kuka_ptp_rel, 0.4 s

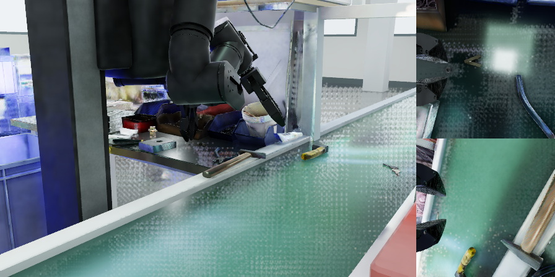R joints 26 -15 11 -145 114 -19 102, 270 -289 150, 32 -50 -81, 86 51 3, 38. L joints -26 24 -61 -103 -69 69 -98, 353 118 26, 1 1 -100, -99 -12 -1, 23. Camera -711 -795 364, 77 60 -24, 61 -79 0

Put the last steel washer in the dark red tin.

R: GRIP(39.0)
L: PTP_REL {A1 -1.47, A2 0.67, A3 -2.58, A4 0.67, A5 5.02, A6 1.78, A7 4.25}
L: GRIP(23.5)
